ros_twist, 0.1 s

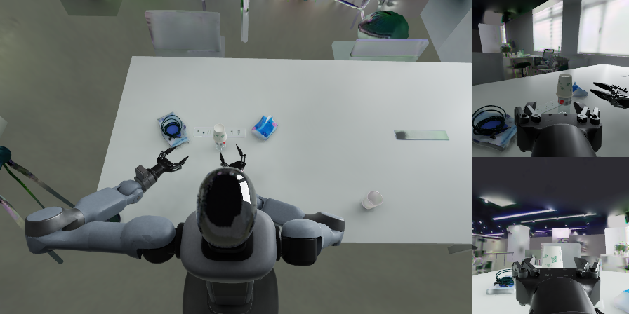R 510 26 154, 89 41 20, 42 -91 0, 83. L 471 244 177, 77 -60 -21, -62 -79 0, 79. Camera -178 -23 1343, 47 1 -88, 2 -100 0

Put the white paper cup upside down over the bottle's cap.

right_twist: {linear: {x: 0.007, y: 0.005, z: 0.004}, angular: {x: 0.00, y: 0.00, z: 0.00}}
right_gripper: {position: 0.084}
left_twist: {linear: {x: 0.000, y: 0.000, z: 0.000}, angular: {x: 0.00, y: 0.00, z: 0.00}}
left_gripper: {position: 0.080}
